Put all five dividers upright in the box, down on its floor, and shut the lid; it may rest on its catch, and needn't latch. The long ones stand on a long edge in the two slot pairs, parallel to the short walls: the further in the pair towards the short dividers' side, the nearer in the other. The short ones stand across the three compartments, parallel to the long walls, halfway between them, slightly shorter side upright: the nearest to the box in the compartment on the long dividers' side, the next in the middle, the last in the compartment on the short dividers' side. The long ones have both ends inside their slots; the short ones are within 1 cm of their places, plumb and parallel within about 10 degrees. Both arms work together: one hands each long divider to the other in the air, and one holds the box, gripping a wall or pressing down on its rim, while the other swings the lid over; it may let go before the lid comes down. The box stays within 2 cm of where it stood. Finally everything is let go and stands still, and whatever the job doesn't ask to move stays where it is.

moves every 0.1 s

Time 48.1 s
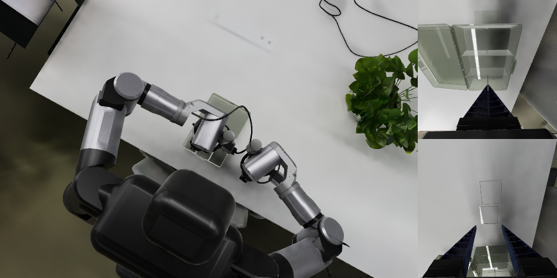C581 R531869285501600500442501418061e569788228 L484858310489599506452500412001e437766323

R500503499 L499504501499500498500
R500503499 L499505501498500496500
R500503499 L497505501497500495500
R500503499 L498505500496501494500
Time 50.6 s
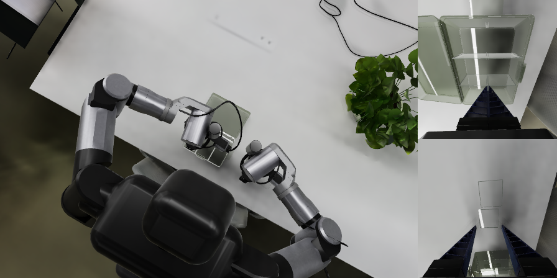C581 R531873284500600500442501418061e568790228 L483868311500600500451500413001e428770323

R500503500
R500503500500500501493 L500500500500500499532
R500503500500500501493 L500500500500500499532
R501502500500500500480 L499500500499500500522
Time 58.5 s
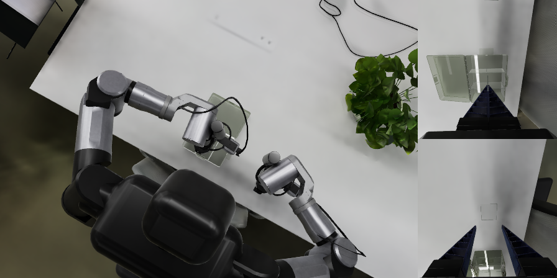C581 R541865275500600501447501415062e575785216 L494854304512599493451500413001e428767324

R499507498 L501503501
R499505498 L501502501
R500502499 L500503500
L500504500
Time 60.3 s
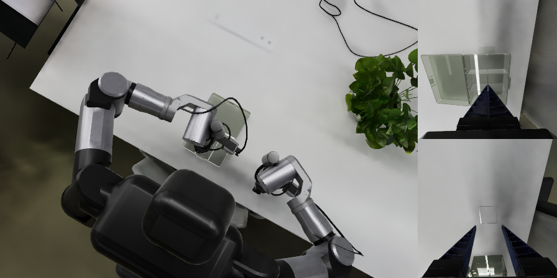C581 R541869275500600501446500416062e574786216 L494858305512599493450500413001e428769324

R501503499 L499502501
R500503500 L499503501
R500504500 L500504500501500502500
R500504500 L501505500502500504500
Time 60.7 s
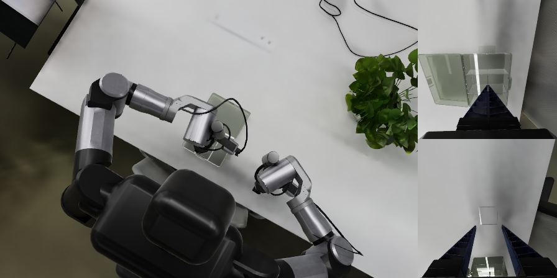C581 R541870275500600501446500416062e574787216 L494859305510599494450500413001e429770323

R501503499 L503505500503500505500
R500503499 L503504502504500505500
L502503501503500504500
R500502499 L501503501502500503500
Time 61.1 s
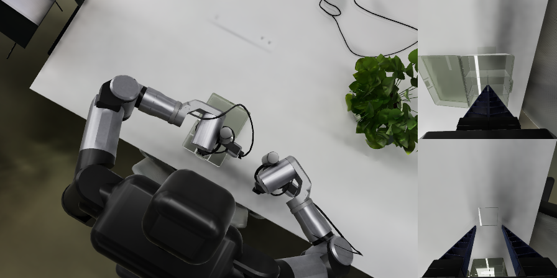C581 R541871275500600501446500416062e574787216 L495861305504600497450500413001e435771322

R500502500 L501504501502500504500
R500502500 L501504501502500503500
R500502500 L501505501
L500506502
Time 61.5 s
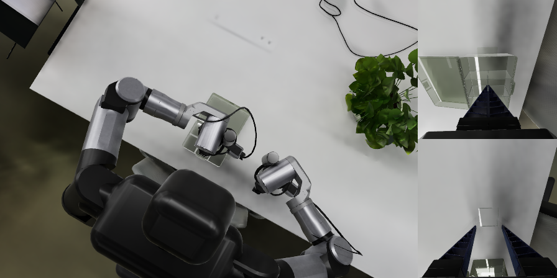C581 R541872275500600501446500416062e573787216 L495863305501600499450500414001e438772321

L500506500
R500501499 L500505500
R500502499 L500505500
L500506500
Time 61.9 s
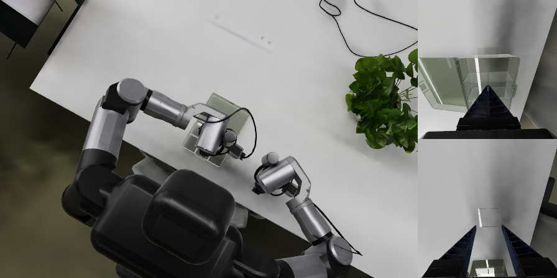C581 R541872275500600500446500416062e573787216 L495866305501600499450500413001e438773320

R500501500 L499507499
R501502500 L499506499
R501502500 L499506500
R500502500 L500505500
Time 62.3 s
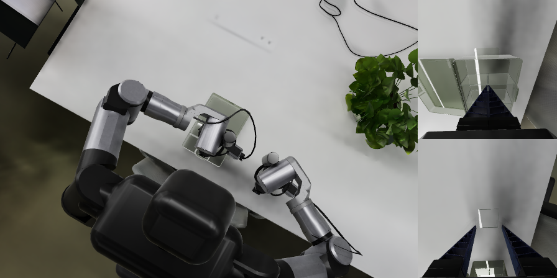C581 R541873275500600500446500416062e573788216 L495868305501600499450500413001e438774320

L500504500
hold
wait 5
R500501500
R500503500
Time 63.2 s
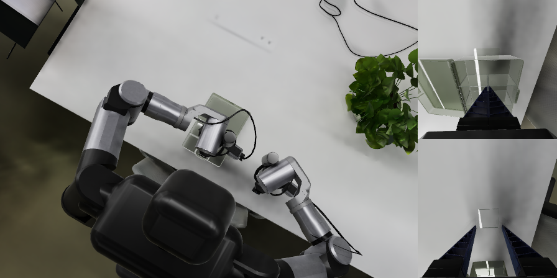C581 R541873275500600501446500416062e573788216 L495869305501600499450500413001e438775320

R500504500500500500492 L500500500500500500532
R500504500500500500492 L500500500500500500532
R500502500500500500480 L500500500500500500523
R500500499500500500484
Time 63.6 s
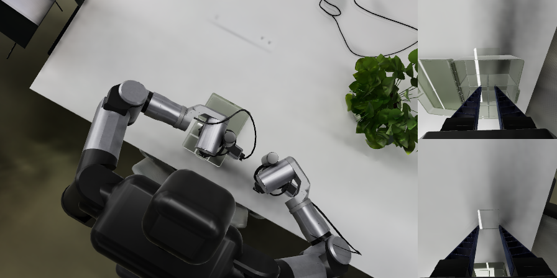C581 R541874275500600501446500416046e573788216 L495869305501600499450500413032e438775320

R500500500500500500491
hold
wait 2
R500486500500500500506 L500487500
R500472500 L500474500
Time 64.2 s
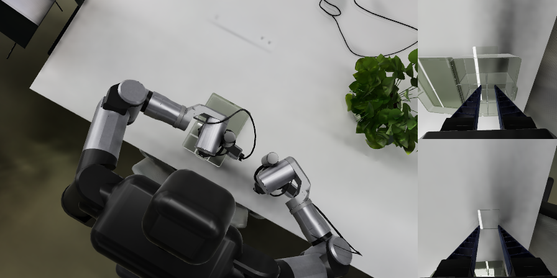C581 R541871274500600500446500416044e573787216 L494866304500600499450499413032e438773320

R494458508505496499500 L504462502497497499500
R488452513509491499500 L506457503494493500500
R481461517513488499500 L507464508492489500500
R480474518515487498500e499502496 L508474509490488500500
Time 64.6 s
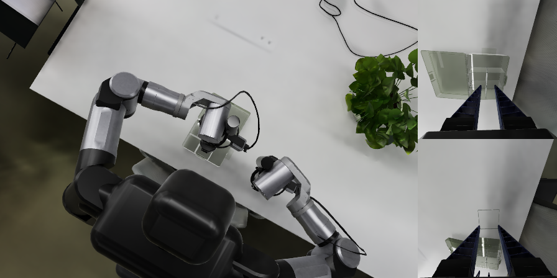C581 R536855280501599514457513411044e576783216 L496852305500599489460490409032e436767323

R476484516514486499500e496507495 L506483511490487501500
R476488516514486499500 L508485510490486501500
R476491517514487499500 L507486509489486501500e500503499
R475493515513487499500 L507486509489486501500e501504499
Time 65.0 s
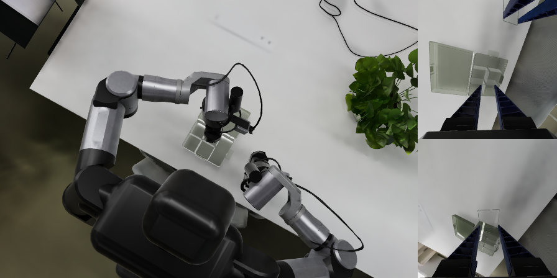C581 R527851287499594534475532409044e575785214 L498846308502596474478475406032e436766323

R476493515514486499500 L507487508488486501500
R476492515514486499500 L507487508489486501500
R477493514513487499500 L506487509489486501500
R477492515513487499500 L506486508489487501500
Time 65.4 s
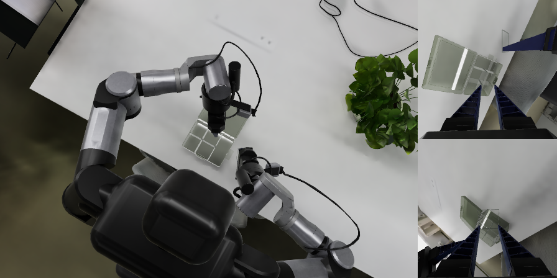C581 R518848294493586551493551414044e574787212 L500841311507591459496459409032e437767323

R477493514514486499500e493510491 L507487509489487501500
R476493515514486499500e492510491 L508486508489486501500
R477493514513488499500 L507487508489486501500
R478492516513487499500 L507487507489486501500
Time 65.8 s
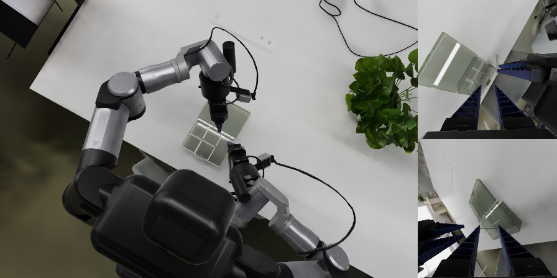C581 R509844301483574565511567427044e572790209 L503836314514583446514445418032e440767322

R480495513512488499500 L509492504489487501500
R485495512510491499500 L510496501489487501500
R488497507506494499500 L508505494493492501500
R493498505504496499500 L505512490498497500500
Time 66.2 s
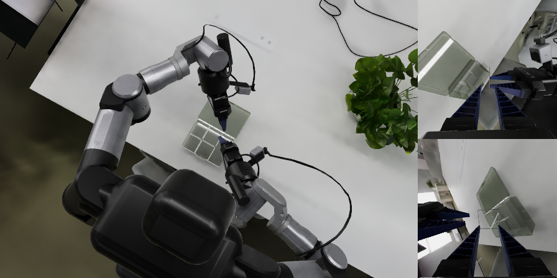C581 R503843305476566571520575437044e571791209 L506836313521577440525436428032e442769321

R495498504503497500500 L504512489
R498498502 L503510490
L503509492
L502507493
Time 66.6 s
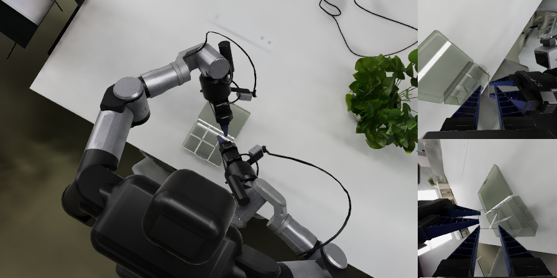C581 R502843306474565572521576439044e571791209 L507840310522577440525436428032e442771320

L501506494
L501504495
L501504496e502498500
L502504496
